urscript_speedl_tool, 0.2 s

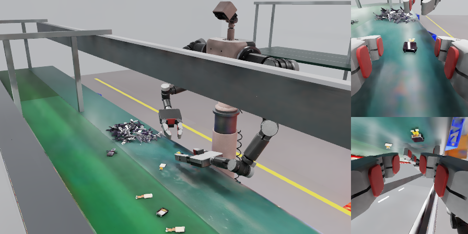R -6 766 1748, 15 30 -94, 99 -1 16, 46. L 60 815 1606, -50 28 82, 86 3 51, 106. Base. Camera 855, 0 34 94, 100 0 0

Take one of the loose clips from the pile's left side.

speedl(in_tool([0.023, -0.012, -0.058, 0.26, -0.05, 0.04]), a=5) # right
rq_move(145) # right
speedl(in_tool([0.000, 0.000, 0.000, 0.00, 0.00, 0.00]), a=5) # left
rq_move(1) # left
set_base([0.000, 0.000, 0.00])
